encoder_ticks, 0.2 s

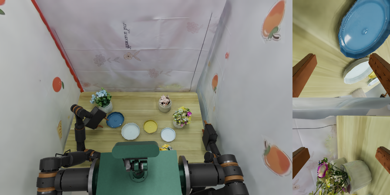R joints 84 -124 94 142 -7 -66 -120, 349 -428 118, 92 0 -39, -39 2 -92, 72. L joints -111 -100 105 -122 -25 131 -79, 424 271 78, 8 -42 -90, 67 -65 36, 57. Camera -141 -43 1209, 57 0 -83, -3 -100 -2
3003,634,3112,3662,1971,1300,680,72,782,908,3240,656,1767,3533,1150,57

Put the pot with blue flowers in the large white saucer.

2999,635,3115,3662,1975,1304,678,72,801,881,3182,643,1752,3468,1088,55
